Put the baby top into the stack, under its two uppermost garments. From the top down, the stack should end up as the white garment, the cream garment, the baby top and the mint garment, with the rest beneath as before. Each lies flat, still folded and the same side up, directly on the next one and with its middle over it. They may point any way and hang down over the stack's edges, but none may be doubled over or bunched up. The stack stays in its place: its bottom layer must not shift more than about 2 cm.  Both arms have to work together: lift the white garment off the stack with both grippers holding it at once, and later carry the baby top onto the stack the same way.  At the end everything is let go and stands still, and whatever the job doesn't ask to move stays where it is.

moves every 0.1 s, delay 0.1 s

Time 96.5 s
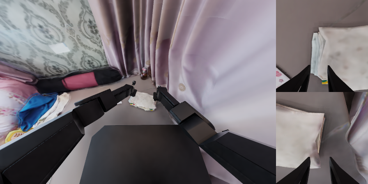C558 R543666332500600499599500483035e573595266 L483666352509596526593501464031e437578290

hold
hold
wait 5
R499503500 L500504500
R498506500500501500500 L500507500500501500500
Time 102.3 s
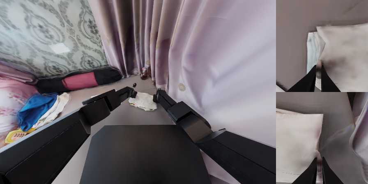C558 R544675332500600499598499480009e570595268 L484674352511596525592500461009e444578291

R504502499 L498501501
R504502499
R504502500 L498501500
R504502500 L498501500
R503501501 L499502500
R503501501 L498502500
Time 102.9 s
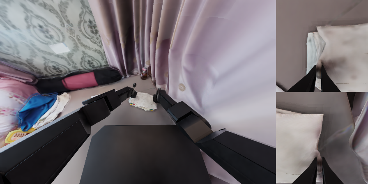C558 R544675332500600499598499480009e570595268 L484674352511596525592500461009e444578291

R502501501 L498501500
L498501500
L498501500
L499501500
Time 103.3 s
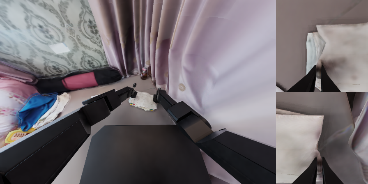C558 R544676332500600499598500481009e570594268 L484674352511596526592500461009e444578291

L498501500
hold
hold
L498502500
L498502500
hold
L499502500
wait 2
L499502500
L498502500
L498501500
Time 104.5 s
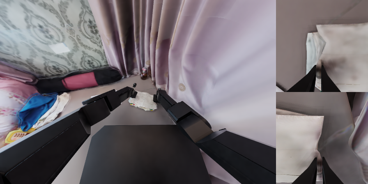C558 R544676331500600499598499481009e570594268 L484674352511596525592500461009e444578291

L498501500
L498501500
R494498500 L500500499500500501492
R486496500500499501492 L501498499500500502492
R484489502 L504492498
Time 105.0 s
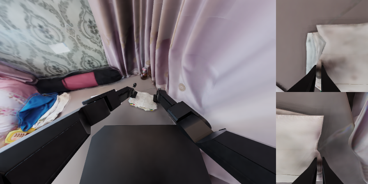C558 R544675331500600499598499480009e570594268 L484674352511596525592500461009e444578291

R482484504 L507487498
R482478505 L509479499
R482474505502498501492 L516474498502503499492
R484467505508498500492 L520465498507504495492
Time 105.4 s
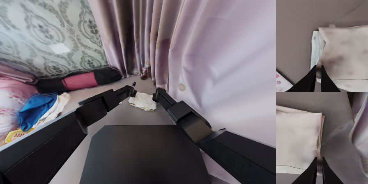C558 R542670332500600496598499479009e571595267 L482669352506597524593503464009e439578290

R486461503513498499492 L523459496511505493492
R483460500515496500492 L520459491513504492492
R482460501516495500492 L517462488513503491492
R474473499511491502492 L508474479507499492492
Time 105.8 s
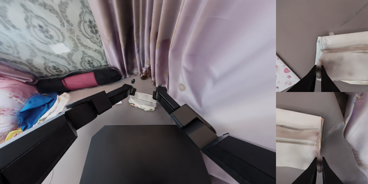C558 R542657332505599510598497479009e574596263 L482656352509592538594505465009e427578286

R467485495506488504492e502501498 L498486471501496495492
R460493491503485504492e498501502 L490494462498492496492
R456493490502483505492 L486494456497490495492
R452494489501482505492 L483493455497489494492
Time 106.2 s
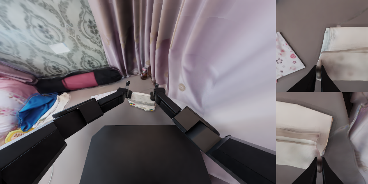C558 R534653330502599516600499494009e576596261 L472653341506591540598503479009e416581276

R449494488500483506492 L481493454497488494492
R450495488500484505492 L482494458497488495492
R450493490501485505492 L482494463498489495492
R458493493501488505492 L492494474499493495492
